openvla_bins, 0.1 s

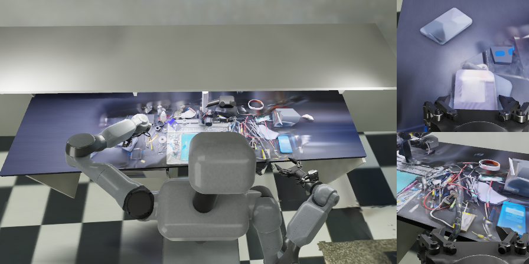R 465 164 1263, -32 -37 87, 91 -36 18, 89. L -463 51 1420, -57 35 74, 10 -87 48, 89. Camera 1283, 0 -48 -87

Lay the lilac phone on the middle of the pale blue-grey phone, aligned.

128 128 128 128 128 128 255 128 128 128 128 128 128 173
